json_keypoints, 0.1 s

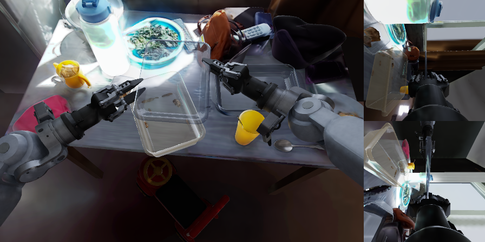R 679 -89 222, 54 84 0, -1 1 100, 7. L 585 67 224, 67 -74 0, 0 0 100, 39. Camera 259 -68 697, 45 5 -89, 9 -100 -1
{"right": {"points": [614.7, -190.6, 221.9, 679.2, -89.4, 208.5, 678.9, -89.3, 235.5]}, "left": {"points": [504.9, 156.4, 223.7, 585.2, 67.2, 252.9, 585.2, 67.3, 194.3]}}

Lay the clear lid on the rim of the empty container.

{"right": {"points": [614.5, -190.3, 222.0, 679.0, -89.2, 212.1, 678.8, -89.0, 232.1]}, "left": {"points": [505.2, 156.7, 223.4, 585.5, 67.5, 233.4, 585.5, 67.5, 213.4]}}
